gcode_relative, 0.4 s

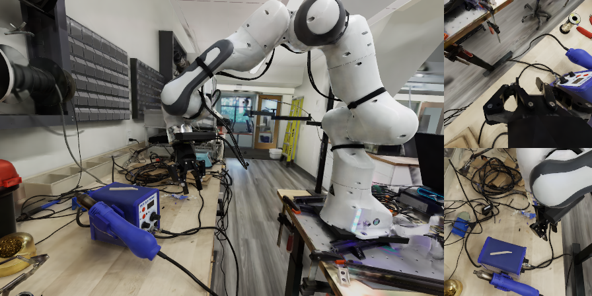R 518 13 109, -32 34 -89, 69 72 3, 51. Camera 417 566 361, 2 -98 -19, -100 -3 5

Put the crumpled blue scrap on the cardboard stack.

G91 G1 X26.5 Y-43.8 Z-6.0 A-5.0 B-5.5 C7.7 S50.1
